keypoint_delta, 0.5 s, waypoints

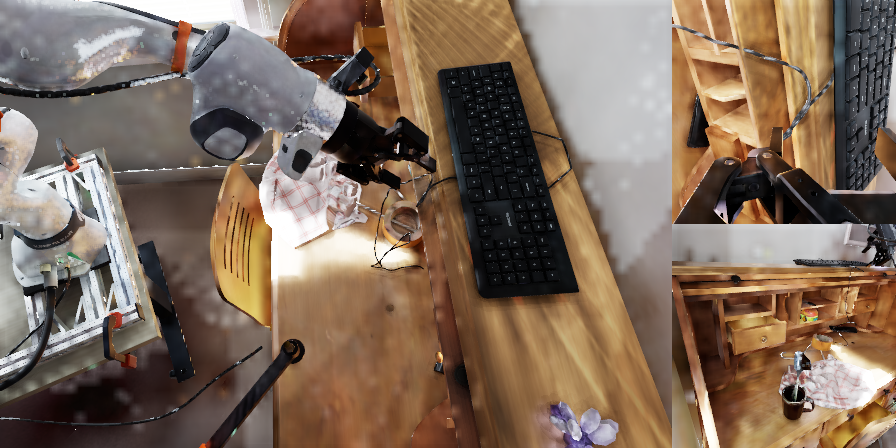R 115 555 366, 78 62 -10, 62 -78 -9, 70. Camera 1015, -1 89 45, 100 1 0

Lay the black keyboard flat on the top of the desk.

R498500500499502502504495502
